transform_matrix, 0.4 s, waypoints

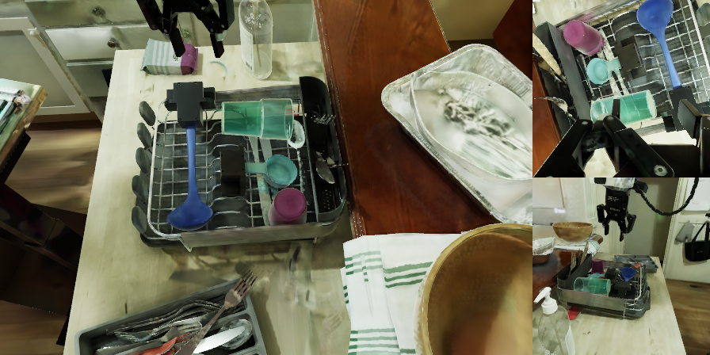R 617 182 331, 21 -25 -95, -98 2 -22, 60. Camera 816 -223 752, -10 45 -89, 97 22 0
matrix: -0.075 -0.976 0.205 0.617 -0.969 0.022 -0.247 0.182 0.237 -0.217 -0.947 0.331; gripper: 0.060

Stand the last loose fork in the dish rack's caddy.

done
